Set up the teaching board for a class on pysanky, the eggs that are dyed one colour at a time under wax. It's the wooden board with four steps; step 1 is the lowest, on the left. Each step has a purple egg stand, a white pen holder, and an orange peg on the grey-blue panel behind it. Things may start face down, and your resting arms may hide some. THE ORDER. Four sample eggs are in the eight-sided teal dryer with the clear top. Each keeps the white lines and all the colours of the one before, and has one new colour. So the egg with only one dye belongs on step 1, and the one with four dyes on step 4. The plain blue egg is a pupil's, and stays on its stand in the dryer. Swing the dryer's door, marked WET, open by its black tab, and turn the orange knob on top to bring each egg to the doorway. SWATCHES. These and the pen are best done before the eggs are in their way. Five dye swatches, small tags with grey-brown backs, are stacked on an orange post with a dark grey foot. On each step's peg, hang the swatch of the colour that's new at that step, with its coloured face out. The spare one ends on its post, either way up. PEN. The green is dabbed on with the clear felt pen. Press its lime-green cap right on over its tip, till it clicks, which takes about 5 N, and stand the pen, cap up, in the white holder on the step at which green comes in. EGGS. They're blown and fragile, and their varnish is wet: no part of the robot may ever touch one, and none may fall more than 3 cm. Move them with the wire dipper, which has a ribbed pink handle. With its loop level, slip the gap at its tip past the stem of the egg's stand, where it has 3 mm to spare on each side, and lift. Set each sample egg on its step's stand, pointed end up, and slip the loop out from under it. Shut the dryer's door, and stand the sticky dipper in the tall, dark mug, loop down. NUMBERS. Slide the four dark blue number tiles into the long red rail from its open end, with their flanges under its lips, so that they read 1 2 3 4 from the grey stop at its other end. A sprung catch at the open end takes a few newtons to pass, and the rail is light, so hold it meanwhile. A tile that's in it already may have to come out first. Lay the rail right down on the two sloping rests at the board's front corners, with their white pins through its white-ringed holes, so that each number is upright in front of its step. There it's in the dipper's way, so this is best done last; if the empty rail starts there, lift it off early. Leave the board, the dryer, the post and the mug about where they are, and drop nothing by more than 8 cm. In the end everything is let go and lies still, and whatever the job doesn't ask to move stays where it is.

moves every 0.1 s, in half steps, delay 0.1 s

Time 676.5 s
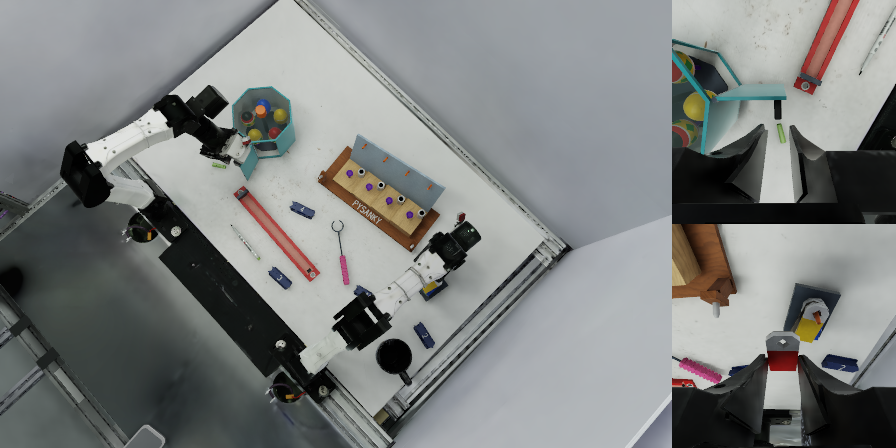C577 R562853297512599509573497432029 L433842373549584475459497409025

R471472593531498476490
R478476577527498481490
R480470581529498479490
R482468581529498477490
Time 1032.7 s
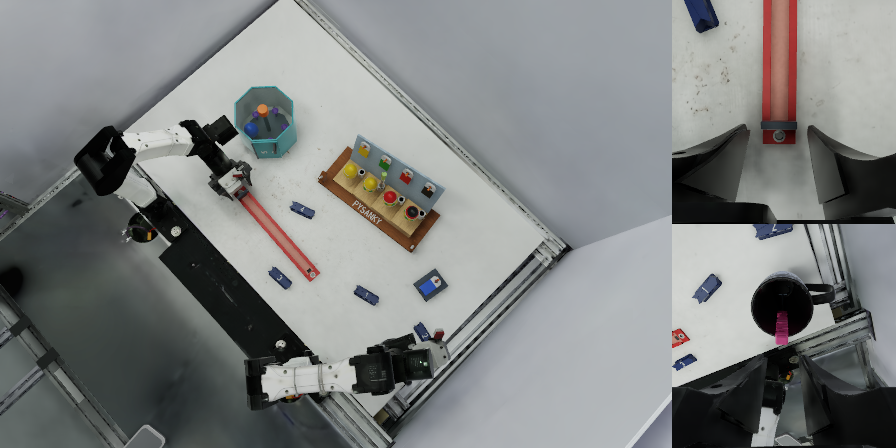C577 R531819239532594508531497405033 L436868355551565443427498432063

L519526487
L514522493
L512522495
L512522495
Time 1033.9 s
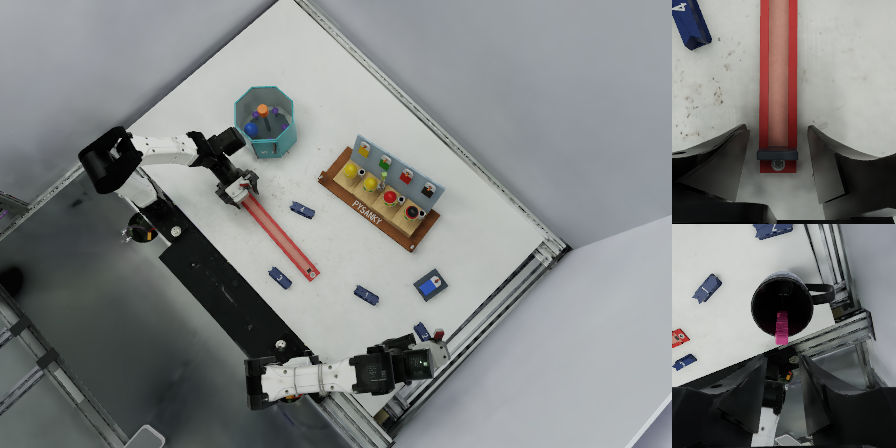C577 R531819239532594508531497405033 L440872350552563443427499432063

L500516502
L498516502
L498514502
L500508504
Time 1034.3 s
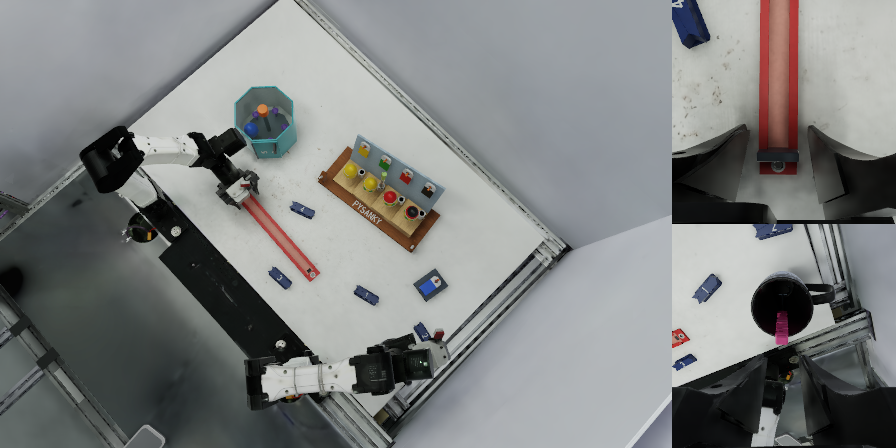C577 R531819239532594508531497405033 L440873350551564443427498432063

L500504504
hold
hold
hold
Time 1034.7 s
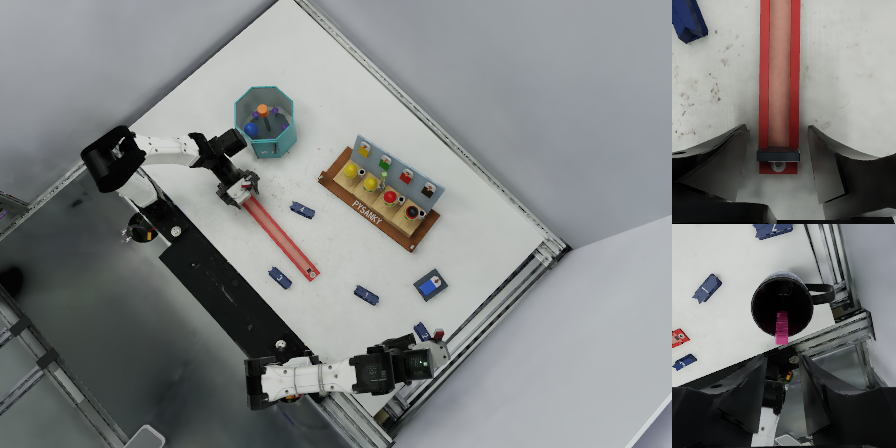C577 R531819239532594508531497405033 L440874351551565444427498432063

hold
R500498502500496500500 L500498500500502498460
R500496504500494500500 L500498498500502498460
R497494510498486500500 L500498498500502498460
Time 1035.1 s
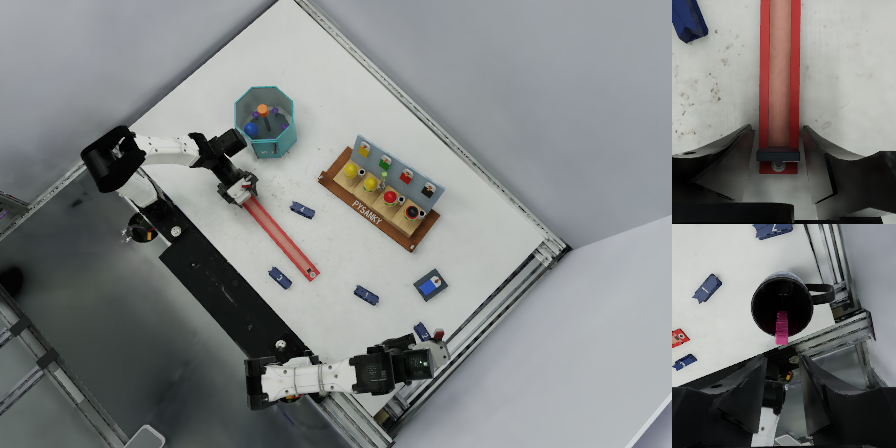C577 R532819239532594508531497405033 L440874351551565444427498431046

R495494514496478502500 L500498498500500500460
R493496522494466504500 L500498500500500500460
R489496527492456504500 L500498500500500500460
R486500531490448505500
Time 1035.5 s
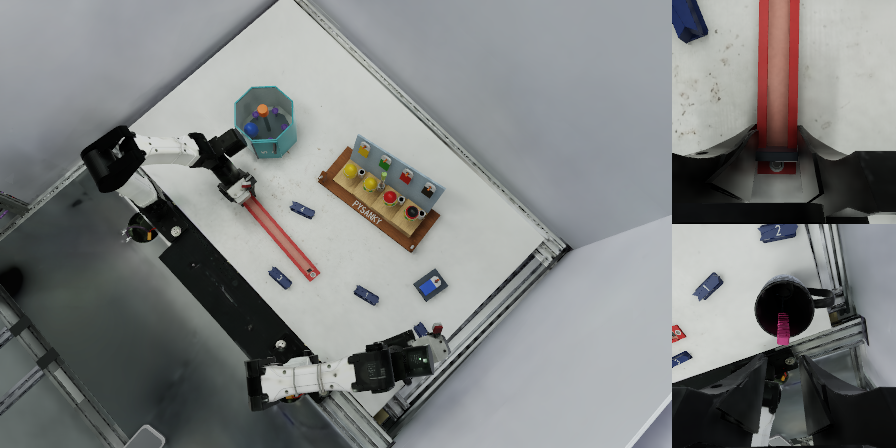C577 R532817241533594509539495408033 L440874351551565444427498431040

R484500533488444505500
R484504535488440505500 L500496500
R484508535486440505500 L500492498
R482512535486440505500 L500484498
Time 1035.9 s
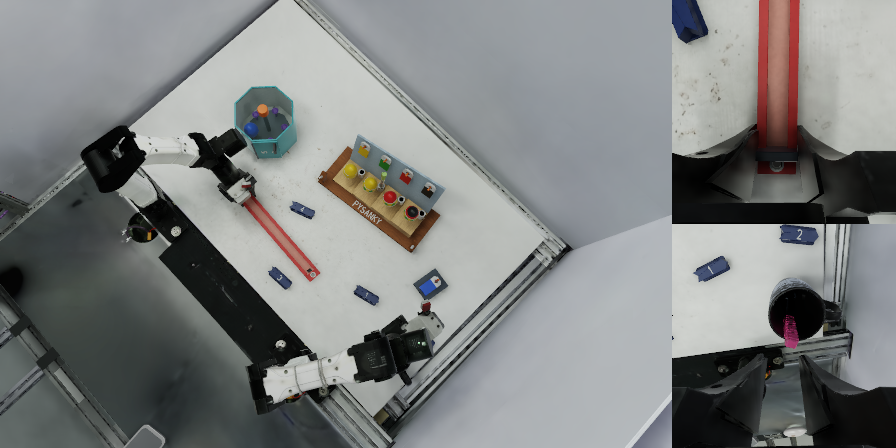C577 R531817246530595513561491421033 L440874351551565444427498431040

R484514533486438505500 L500476498
R484516531486438505506 L502466496500496498490
R486520529486438505506 L508458494500492498490
R484524531484438505507 L515456489500484496490
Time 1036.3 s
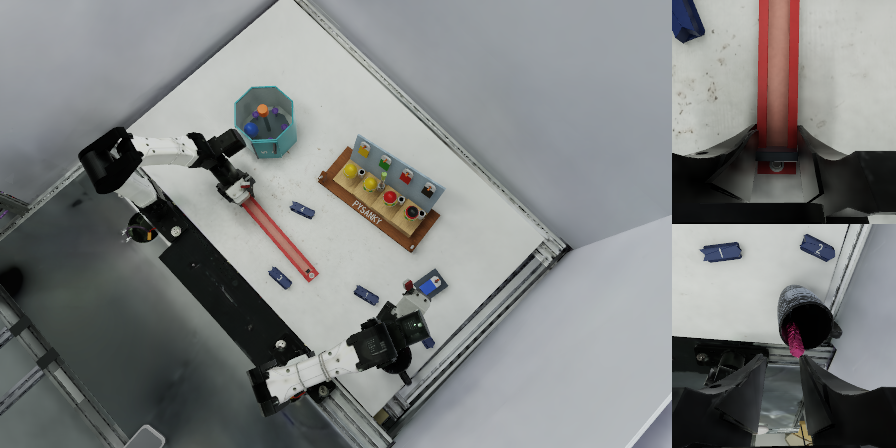C577 R530818251526595515581488443036 L439872350551566444427498431040

R482528531484438507500 L517460485498478498490
R482534531484438507505 L519472477498468500490
R483540527482440507500 L521482475498460500490
R483546527482440507505 L527488475498452498490
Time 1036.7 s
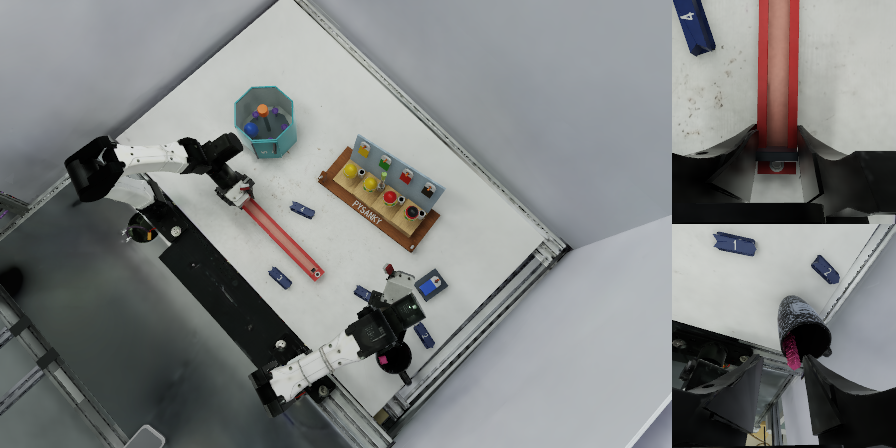C577 R529819257521596517594485469042 L440868346555566449433498426040

R484546529482440507500 L537488480498446496490
R488548529484438505505 L545490488500446492490
R488550529484438505500 L548494494501448490490
R488554529484438505505 L546498504501454488490
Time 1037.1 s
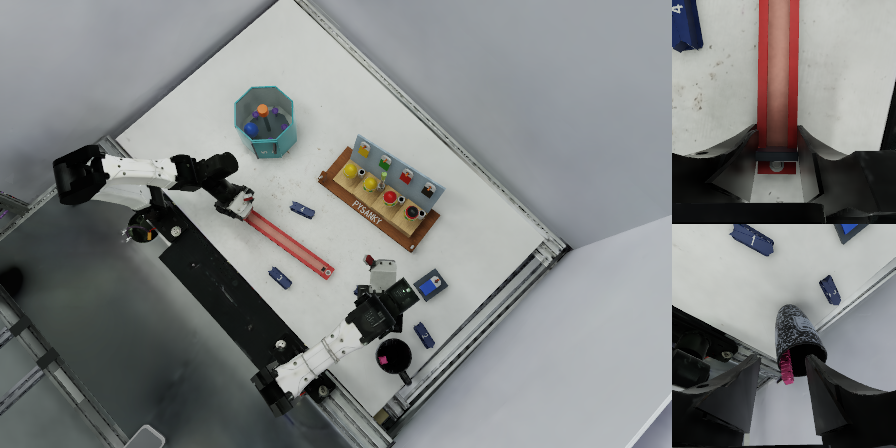C577 R528824262515598516599485498047 L440870340560569459447496416040

R488554531484438505500 L546500508501460486490
R488556531482438505500 L539504516503466488490
R488558531482438503500 L533510516503474488490
R486562529482438503500 L529510518503480490490
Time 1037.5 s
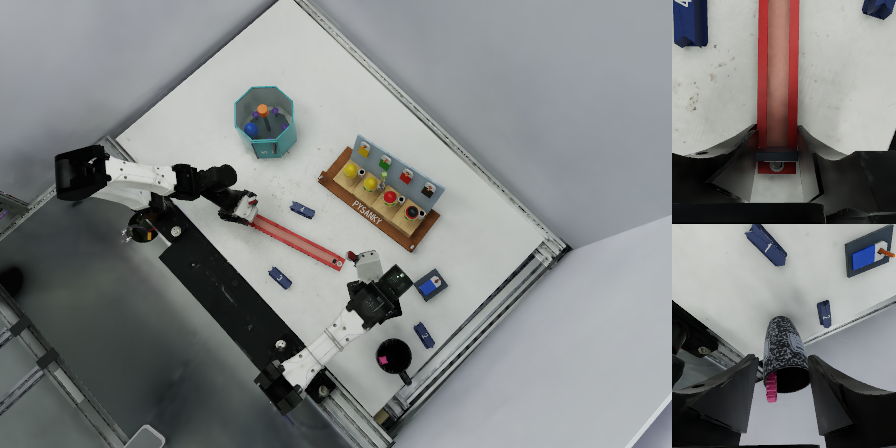C577 R527829267510599514595487527051 L443872338566568467458496409040

R487564527484438503500 L523508517503486490490
R487566527484438505500 L521502517502488492490
R489568527484438505500 L517500517502490492490
R486572529484438505500 L513500515504490494490
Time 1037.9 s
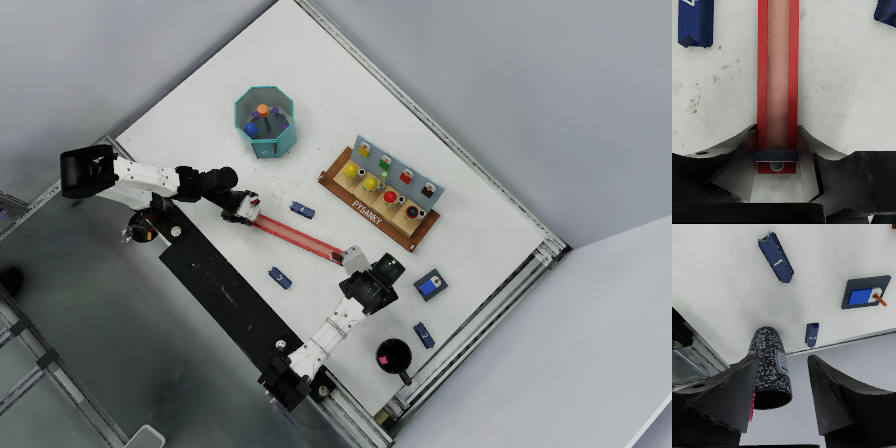C577 R527837273507599510584489553051 L445874338568567469461496408040

R487578527484438503500 L511500515504492494490
R485584523484442503500 L511500513504492496490
R487586519486448503500 L509502514504492496490
R489566511488462503500 L509500512504494496490
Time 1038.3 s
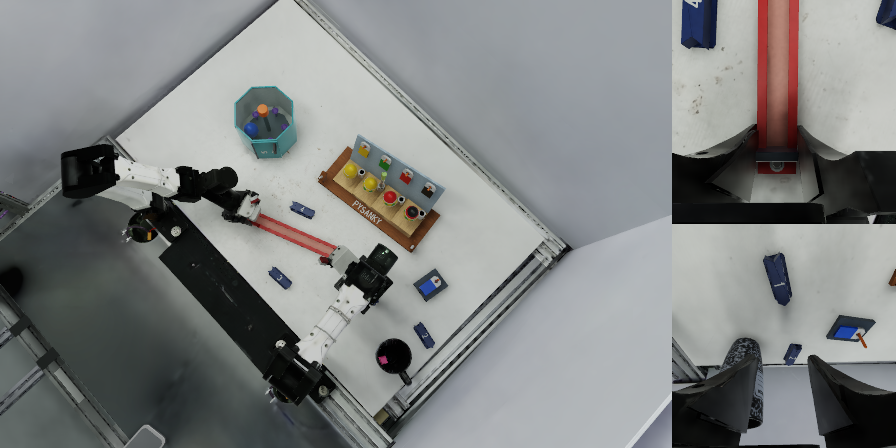C577 R526846279504600506567493574051 L445874339569566470462497407040

R492560506490472501500 L505500510502494496490
R492554502492478502500 L504500506
R488558497492480504500 L504500504
R486552493490484505500 L502500504
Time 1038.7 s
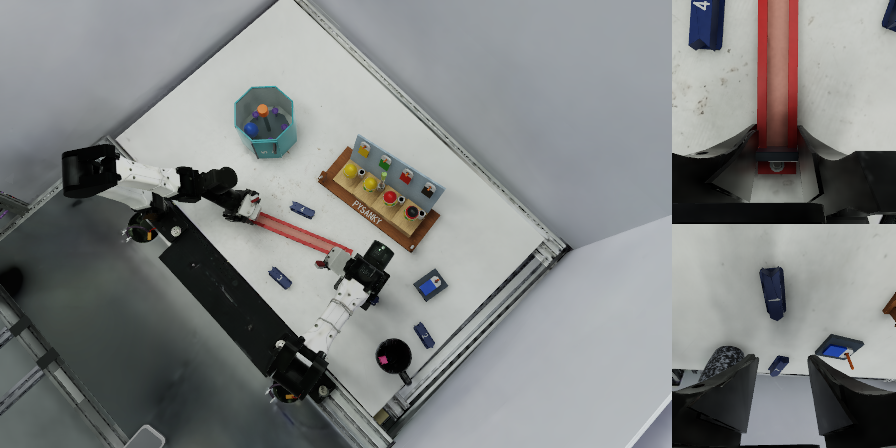C577 R526853281504600505557494582051 L446874340570565471464498407040

R486546491492488506500
R484540491492490504500
R483540487492492504500
R483540485492492506500
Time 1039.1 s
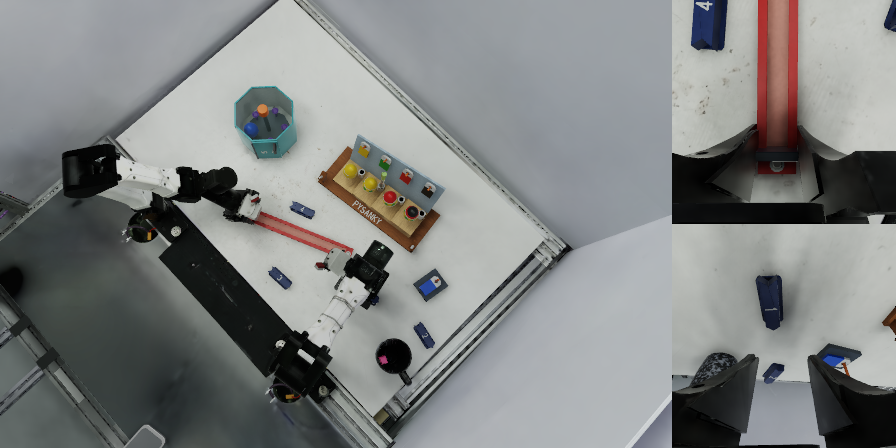C577 R527858282504600505554493584051 L446874340571565472465498407040

R483538485492492506500
R483536483492494506500
R483536483490494507500
R483532481490496507500
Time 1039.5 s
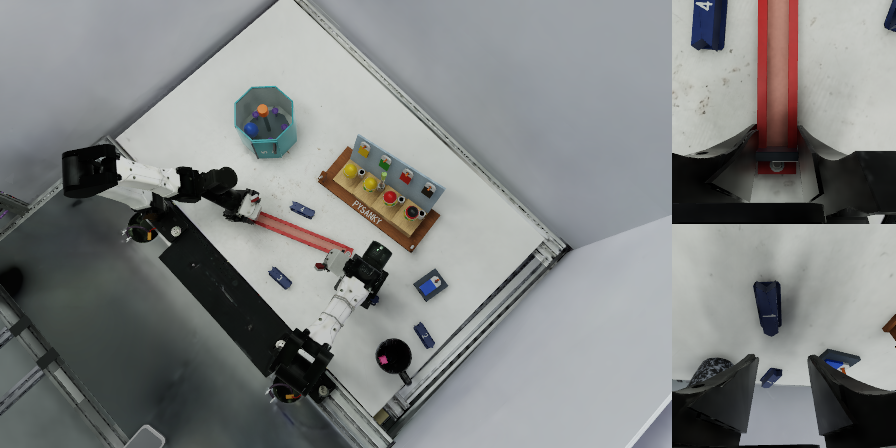C577 R527860283505600505552493585051 L446874340571565472465498407040

R481528481490496507500
R481522481492496506500
R479520479490496505500
R479520479490496507500
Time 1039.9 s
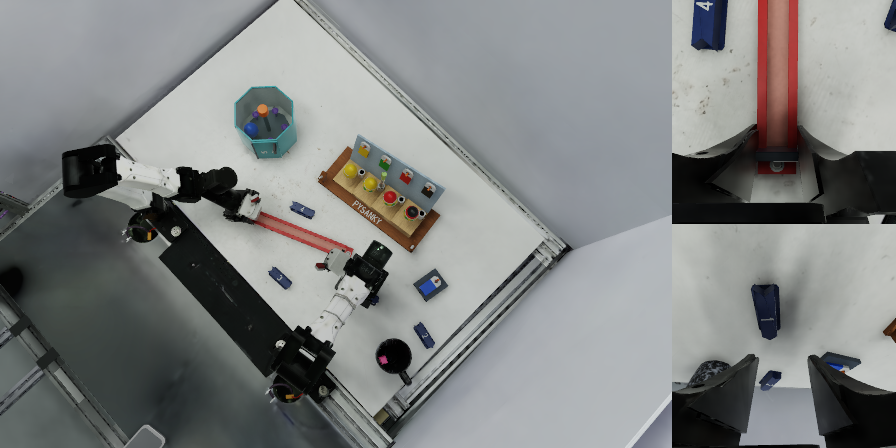C577 R527861283505600505552493585051 L446874340571565472465498406040

R479518479490496507500
R481516481492496506500
R487512485494496506500
R491506489496498504500
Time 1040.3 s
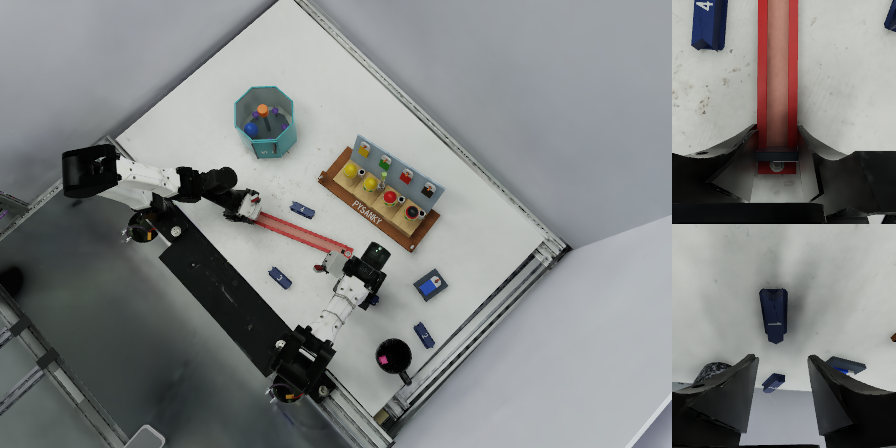C577 R526863282503600503552496586051 L446874340571565472465498406040

R496502494
R496500496
hold
hold
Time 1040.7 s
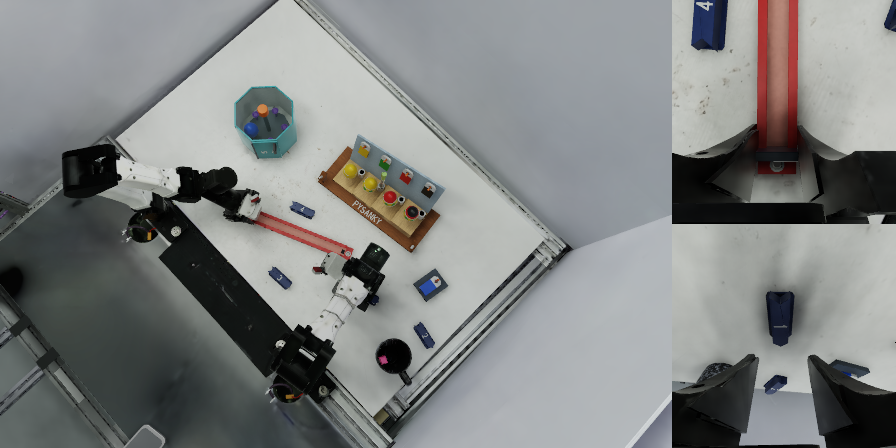C577 R525864281502600502551498586051 L446874340571565472465498406040

hold
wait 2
R500504500
R500508500
R502516502
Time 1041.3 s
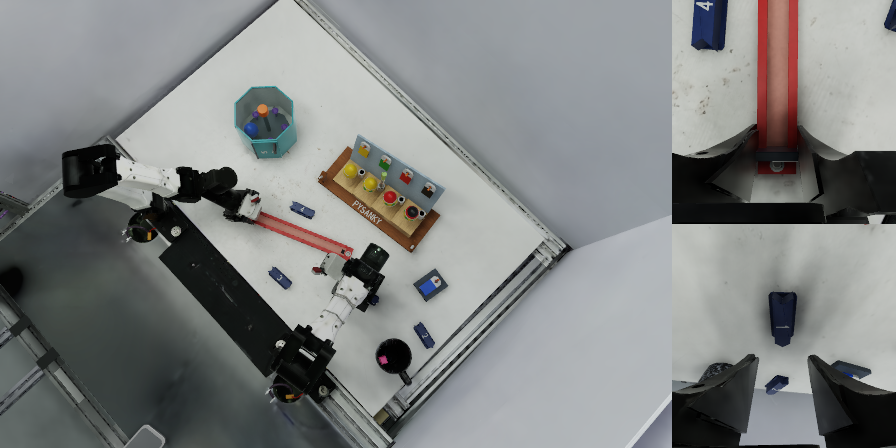C577 R524864280502600501551499586051 L446874340571565472465498406040

R504524504
R506532508
R507534510
R509530512
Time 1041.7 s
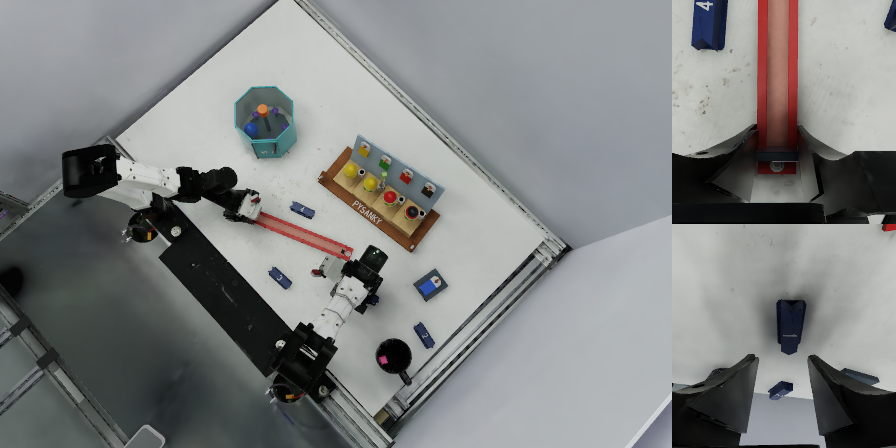C577 R523868279500600499551501586051 L446874340571565472465498406040

R511520515506500496500
R511516515506500496500
R511516515504500496500
R509520512
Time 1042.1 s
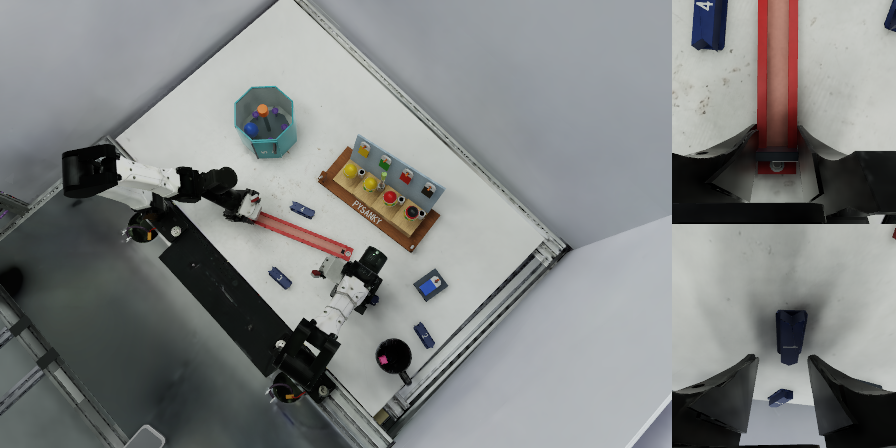C577 R523871279500600499551501586051 L446874340571565472465498406040

R509518511
R507514510
R509512512506500496500
R509508512504500496500
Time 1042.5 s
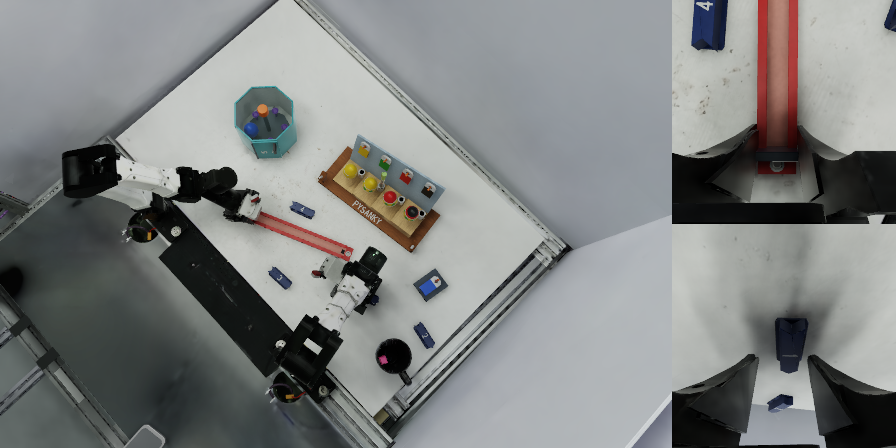C577 R523873279500600499551501586051 L446874340571565472465498406040

R509506511
R509504511
R509502511
R509500511
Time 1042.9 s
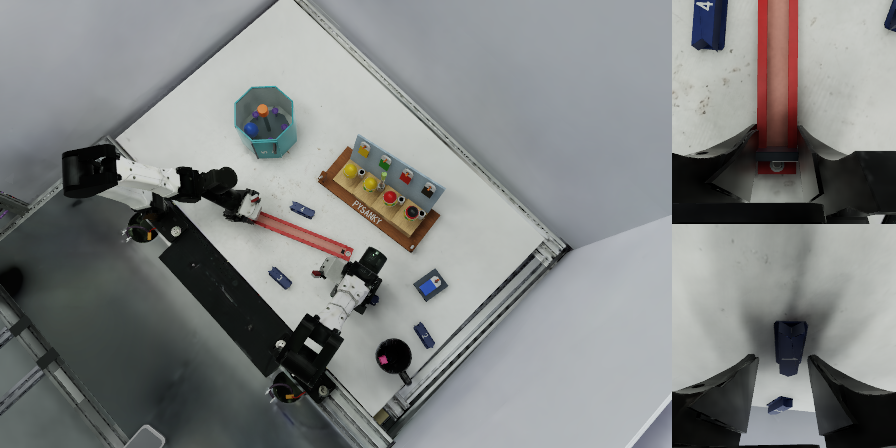C577 R523874279500600499551501586051 L446874340571565472465498406040

R507500510
R508500508
R506500506
R504500504
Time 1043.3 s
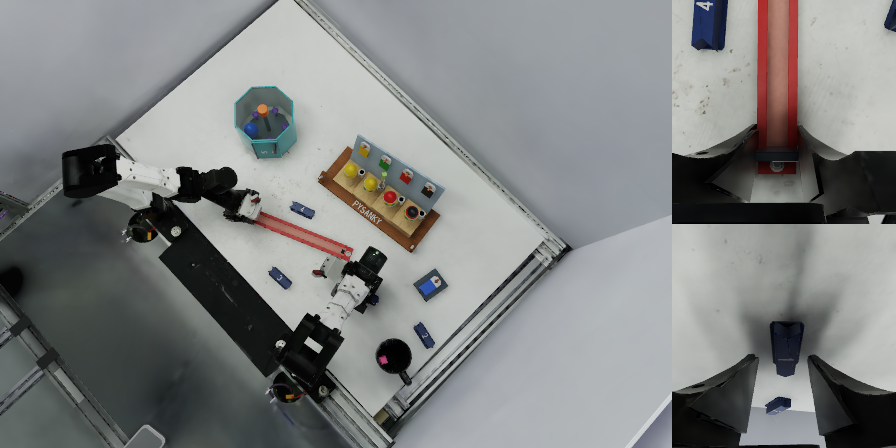C577 R524874280501600500551499586051 L446874340571565472465498406040

R504498502
hold
hold
hold
R500498500500500500460
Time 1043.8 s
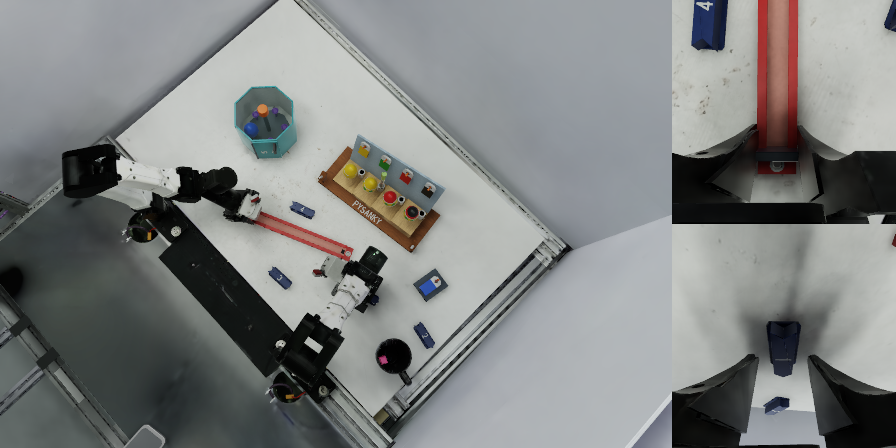C577 R524875280501600501551499586051 L446874340571565472465498406040

R500498500500500500460
R500498500500500500461
R500498500500500500482
R500498500500500500482
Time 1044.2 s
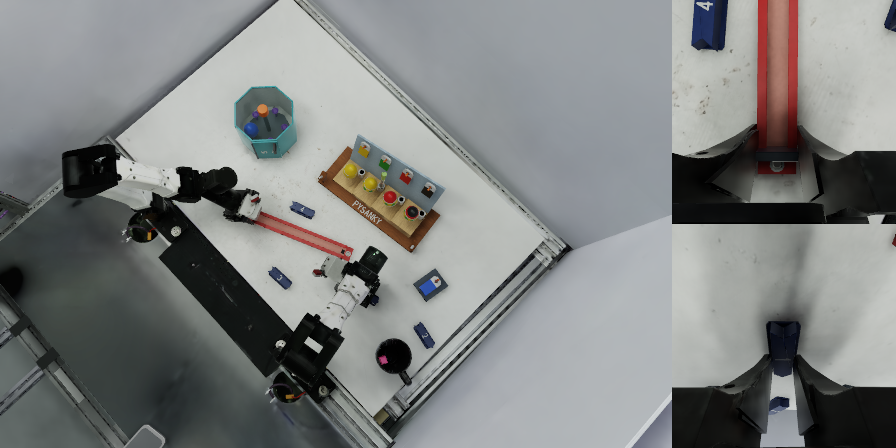C577 R524874280502600501551499586019 L446874340571565472465498406040

R500498500500500500482
R500494500
R500490500
R500478506
R499468510500498500490
R500454532502494498490
R497446550502492498490
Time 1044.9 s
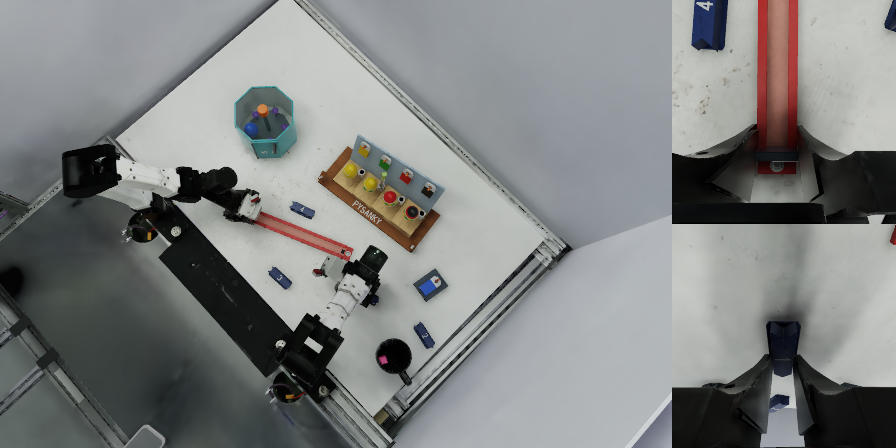C577 R525873281501600500550499586019 L446874340571565472465498406040

R495446568500488498490
R490454578498488498490
R489472558494492500490
R487486553494494502490
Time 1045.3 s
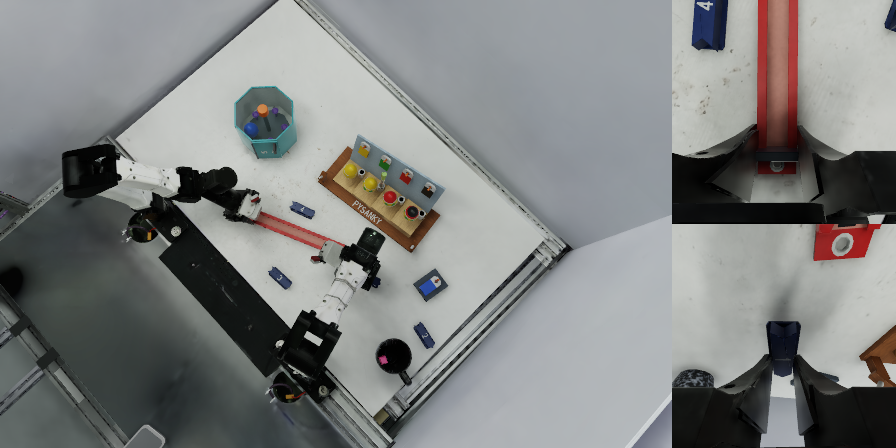C577 R525865293504600503542496590019 L446874340571565472465498406040

R488492547494496502490
R491494552496496500490
R492496536
R491500528
